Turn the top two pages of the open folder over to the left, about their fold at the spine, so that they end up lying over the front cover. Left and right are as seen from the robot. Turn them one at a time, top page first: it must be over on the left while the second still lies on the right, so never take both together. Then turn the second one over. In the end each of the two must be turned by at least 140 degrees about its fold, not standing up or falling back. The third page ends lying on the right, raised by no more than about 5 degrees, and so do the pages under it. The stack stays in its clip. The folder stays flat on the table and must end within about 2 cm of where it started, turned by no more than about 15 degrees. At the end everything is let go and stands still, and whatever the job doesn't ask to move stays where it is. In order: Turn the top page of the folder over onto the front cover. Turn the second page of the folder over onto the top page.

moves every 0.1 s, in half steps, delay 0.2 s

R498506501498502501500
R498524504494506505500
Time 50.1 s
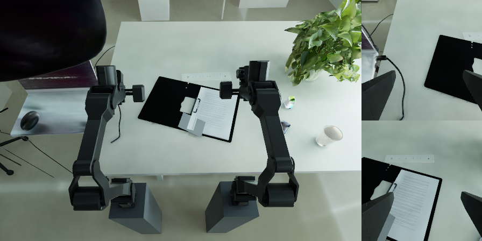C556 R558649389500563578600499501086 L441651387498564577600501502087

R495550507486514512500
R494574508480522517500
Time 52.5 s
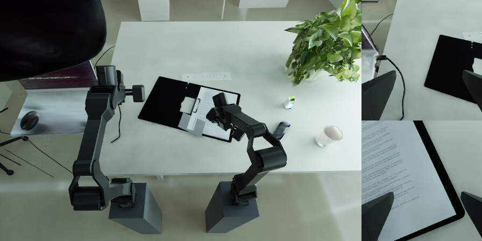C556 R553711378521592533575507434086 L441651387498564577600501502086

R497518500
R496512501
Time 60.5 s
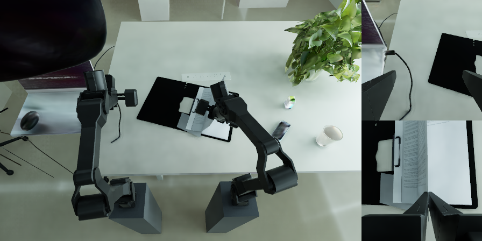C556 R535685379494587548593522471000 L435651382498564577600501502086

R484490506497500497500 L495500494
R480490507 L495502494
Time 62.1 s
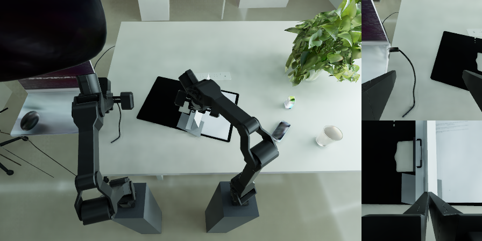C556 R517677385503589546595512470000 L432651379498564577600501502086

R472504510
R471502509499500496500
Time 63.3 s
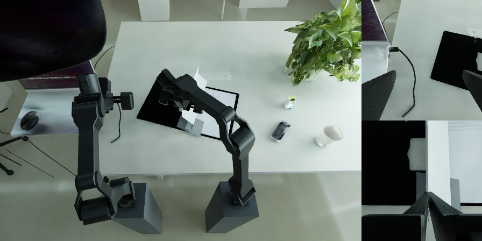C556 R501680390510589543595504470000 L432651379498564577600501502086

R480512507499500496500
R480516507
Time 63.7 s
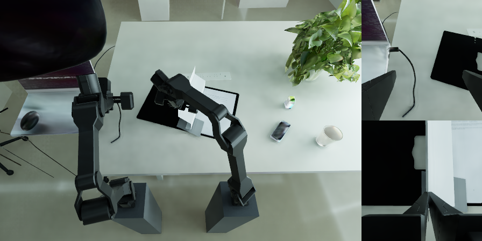C556 R497682391512590543596501470000 L432651379498564577600501502086

R477516507499500496500
R480516507
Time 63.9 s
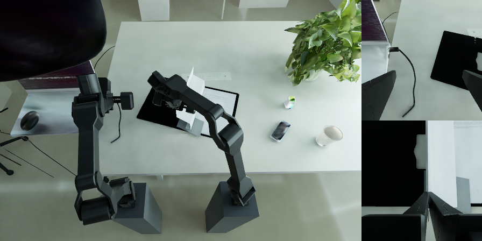C556 R495684392513590542596500470000 L432651379498564577600501502086

R481518508499502496500
R482520507
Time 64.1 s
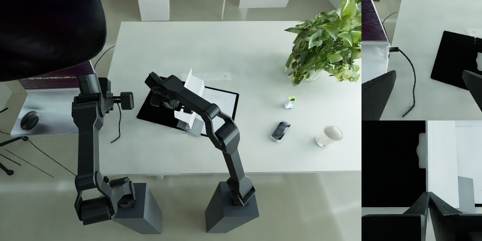C556 R492686393514590542596499470000 L432651379498564577600501502086

R481522506499500496500
R481524506
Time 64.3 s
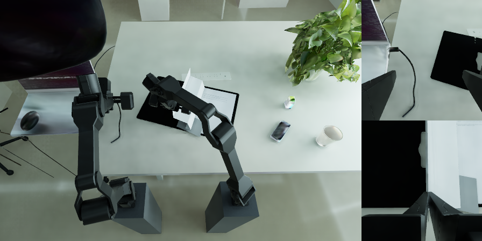C556 R490687393516589542595497470000 L432651379498564577600501502086

R485522504497500497500
R488522502496500495500
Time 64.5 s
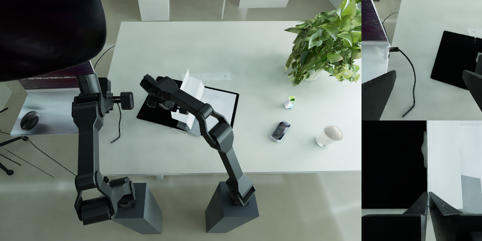C556 R489688394516589542595497470000 L432651379498564577600501502086

R490522503
R490522503
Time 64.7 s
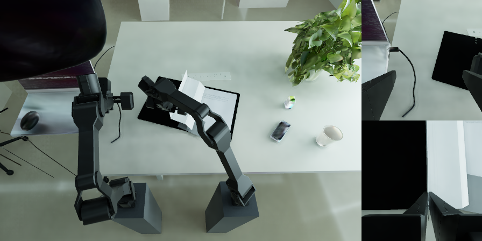C556 R487691394517589542595496470000 L432651379498564577600501502086

R491516502499500498524
R496508501499500498524
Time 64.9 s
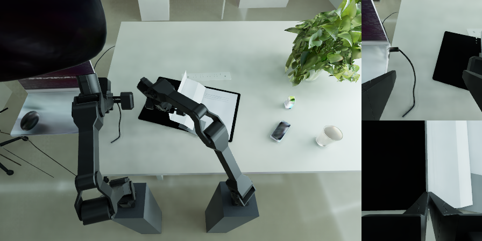C556 R486694395518589541595494470000 L432651379498564577600501502086

R498498501499500498540
R497490503502500499522
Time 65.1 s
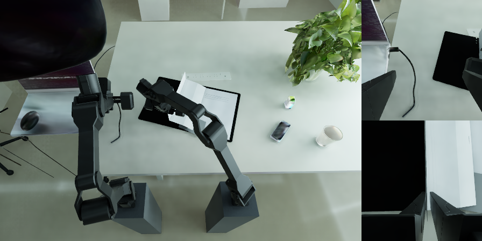C556 R485695395519590540595493470015 L432651379498564577600501502086

R498486501500500500535
R500484500500500500520
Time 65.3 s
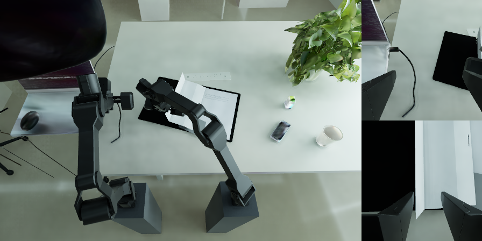C556 R485694395519590540595493470042 L432651379498564577600501502086

R502486499500500500511
R500492497
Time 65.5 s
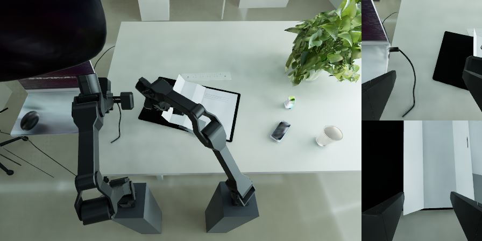C556 R485693395519589541595493470059 L432651379498564577600501502086

R502492499500500500516
R502490499500500500516
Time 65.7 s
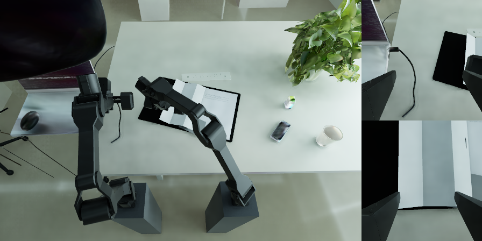C556 R485692395519589540595493470070 L432651379498564577600501502086

R503488500500500500506
R503490500
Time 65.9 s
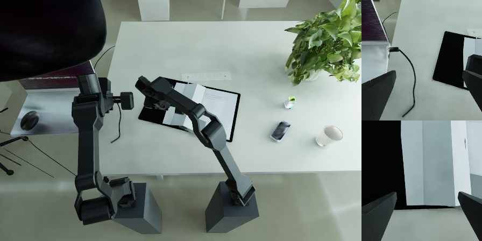C556 R485691395519589540595493470083 L432651379498564577600501502086

R502490499
R502492499
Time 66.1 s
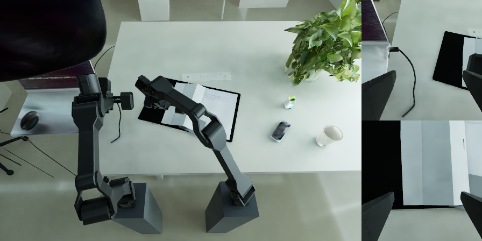C556 R486690395520589540595493470085 L432651379498564577600501502086

R503492500
R502492499
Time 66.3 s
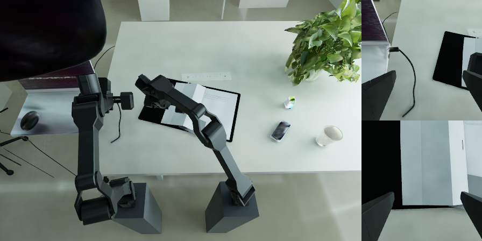C556 R486689395520589540595493470085 L432651379498564577600501502086

R503490500
R503490497
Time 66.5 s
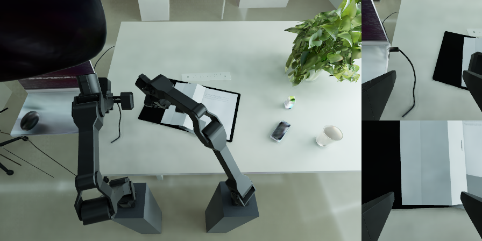C556 R486689395520589540595493470085 L432651379498564577600501502086

R504490499
R503490497
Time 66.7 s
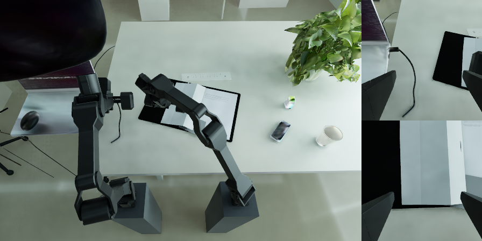C556 R486688395520589540595493470085 L432651379498564577600501502086

R503492500
R500496500
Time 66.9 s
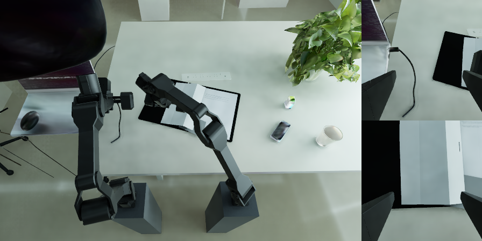C556 R487687395520589540595493470085 L432651379498564577600501502086

hold
hold
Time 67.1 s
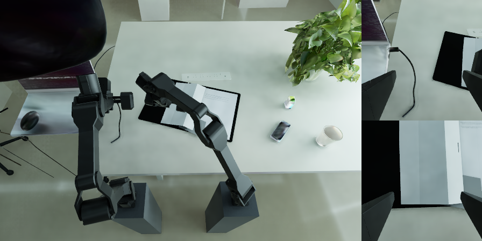C556 R487686395520589540595493470085 L432651379498564577600501502086

hold
R503500500
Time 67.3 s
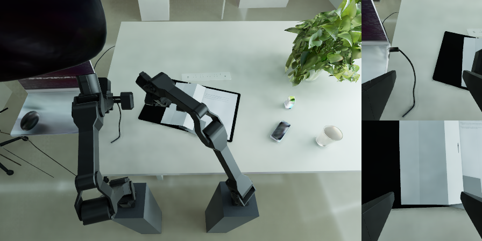C556 R487686395520589540595493470085 L432651379498564577600501502086

R517502504500504503500
R536504509500508503500
R553508513500510503500
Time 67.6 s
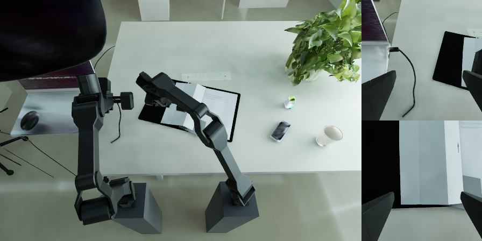C556 R488686395519589540595493470085 L432651379498564577600501502086

R566510513498512504500
R580514511498514504500
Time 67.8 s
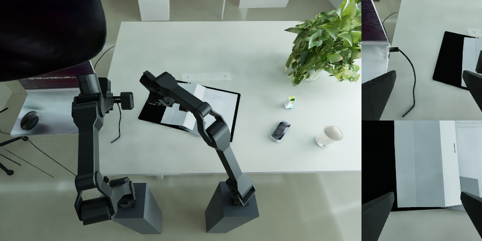C556 R490686395519590540594494468085 L432651379498564577600501502086

R590520505500516506500
R600526497500516506500
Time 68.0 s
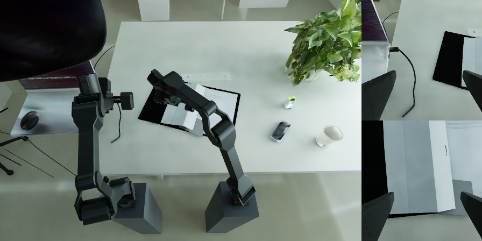C556 R499687397520590538593495462085 L432651379498564577600501502086

R606528489500518506500
R609530481500518506500
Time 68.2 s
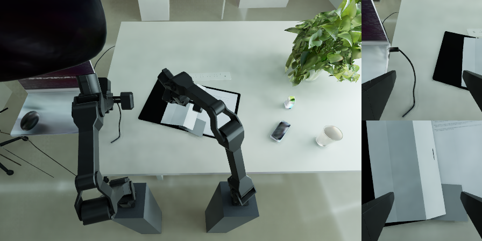C556 R506689397521590537591496458085 L432651379498564577600501502086

R607534472500518506500
R602540463501518507500
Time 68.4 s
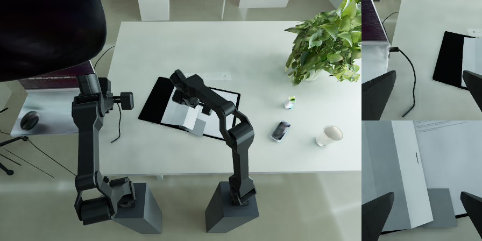C556 R519692396521591536587499451085 L432651379498564577600501502086

R594540457501518507500
R585540455502516506500
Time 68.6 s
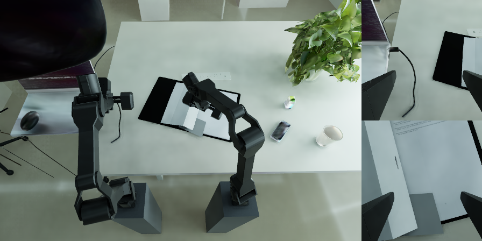C556 R530695393521592534584501446085 L432651379498564577600501502086

R573538454501514504500
R561534454501512504500
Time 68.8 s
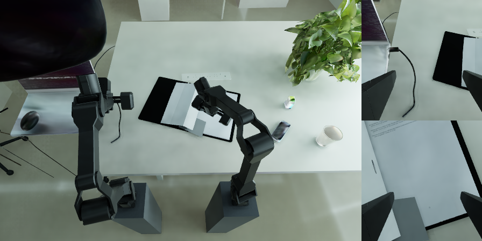C556 R537698390521592534581503442085 L432651379498564577600501502086

R549528462501510504500
R535524470501508502500
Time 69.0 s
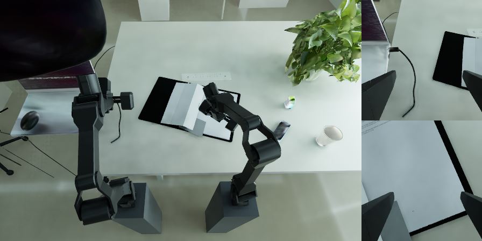C556 R545702385521592533578505438085 L432651379498564577600501502086

R519514482
R506504492
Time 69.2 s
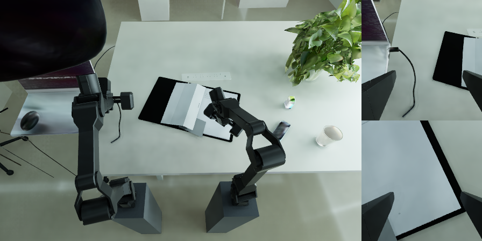C556 R551705380521592533575506434085 L432651379498564577600501502086

hold
hold
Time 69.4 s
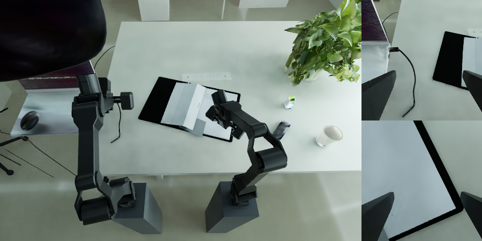C556 R552706378521592533574506433085 L432651379498564577600501502086

hold
hold
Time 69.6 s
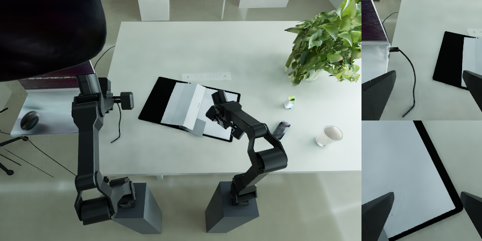C556 R552706378521592533574506433085 L432651379498564577600501502086

hold
R503512500
R504524499498498501500
R504532499
R503532500
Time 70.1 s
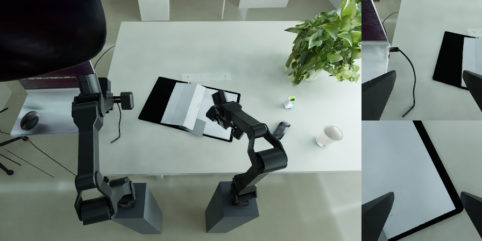C556 R553707378521592533574507433085 L432651379498564577600501502086

R503522500
R500518500
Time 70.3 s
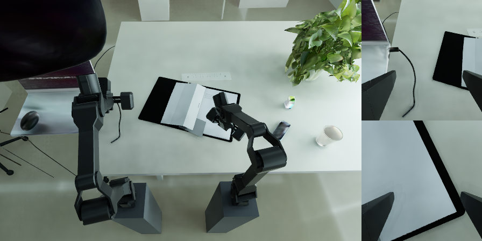C556 R553710378521592533575507434085 L432651379498564577600501502086

R497520503
R496520501
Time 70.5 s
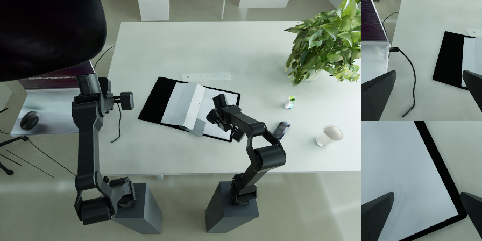C556 R553712378521592533575507434085 L432651379498564577600501502086

R496514501
R497508500
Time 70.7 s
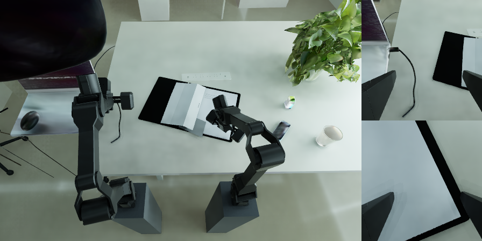C556 R553714378521592533575507434085 L432651379498564577600501502086

R494506500
R493504501
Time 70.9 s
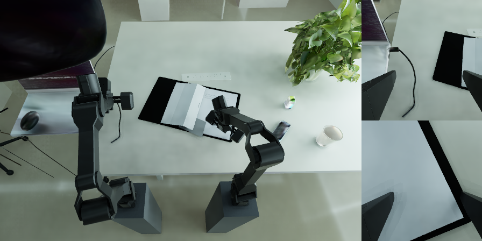C556 R553715379520592533575507434085 L432651379498564577600501502086

R494502502
R493498504
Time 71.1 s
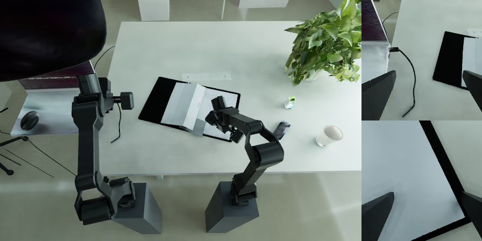C556 R552716379521592533575507434085 L432651379498564577600501502086

R494500502
R494498502
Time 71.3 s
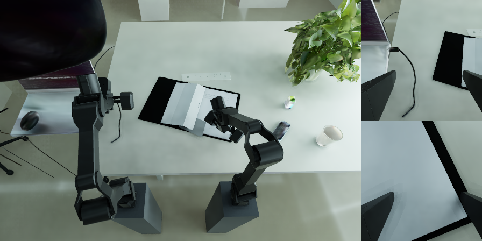C556 R552716379521592533575507434085 L432651379498564577600501502086

R494496502
R494492502
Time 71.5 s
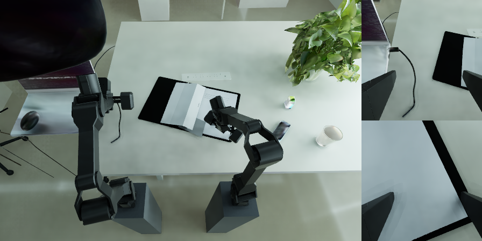C556 R551716379521592533575506434085 L432651379498564577600501502086

R494490502
R494486502
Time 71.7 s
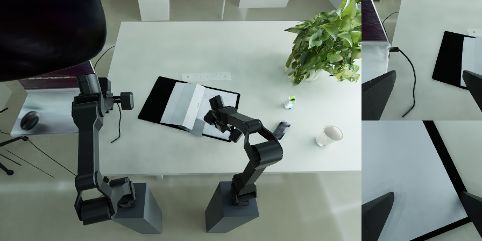C556 R551715379521592532575506434085 L432651379498564577600501502086

R494482502
R490478503
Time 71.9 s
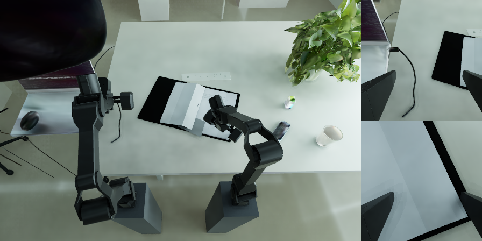C556 R550715379521592532575506434085 L432651379498564577600501502086

R490476503
R488476505
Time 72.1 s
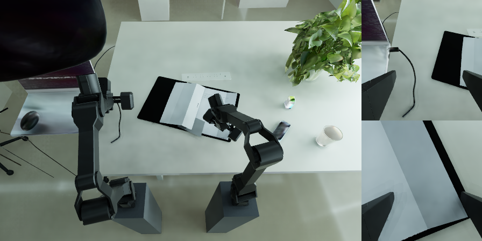C556 R550713379521592532575506434085 L432651379498564577600501502086

R485478504
R484478506
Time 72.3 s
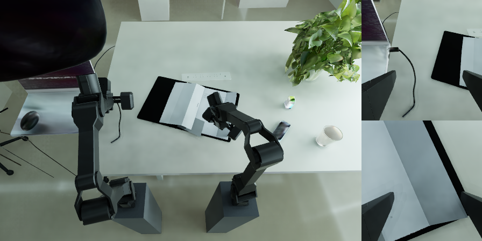C556 R549710380521592532575506434085 L432651379498564577600501502086

R481480506
R485486504
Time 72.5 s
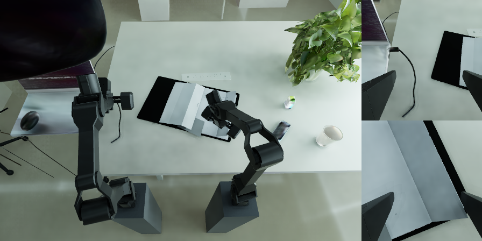C556 R547708380521592532575506434085 L432651379498564577600501502086

R488490505
R490494503
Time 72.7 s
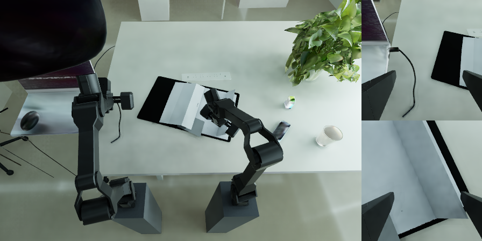C556 R546706381521592533575506434085 L432651379498564577600501502086

R491496502
R491496502
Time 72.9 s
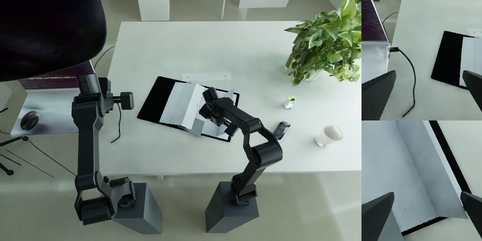C556 R544705381521592533575506434085 L432651379498564577600501502086

R494498502
hold
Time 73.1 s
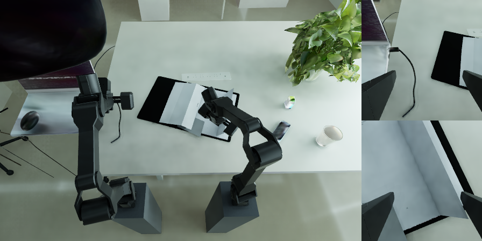C556 R544705381521592533575506434085 L432651379498564577600501502086

hold
hold
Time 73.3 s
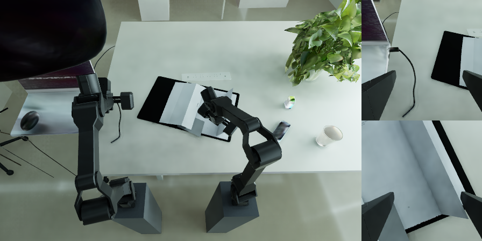C556 R543704382521592533575506434085 L432651379498564577600501502086

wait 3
R500502500
R498504501
R496504498503494503500
R497504497507488505500
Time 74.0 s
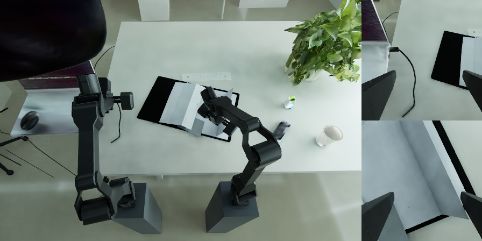C556 R543705382521592532575506434085 L432651379498564577600501502086

R496502495509480508500
R495498494509476511500
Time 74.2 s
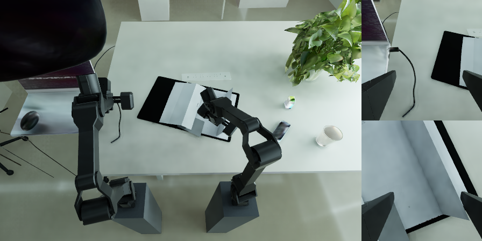C556 R543705381519592534576508436085 L432651379498564577600501502086

R492496494510474512500
R491498492510474512500
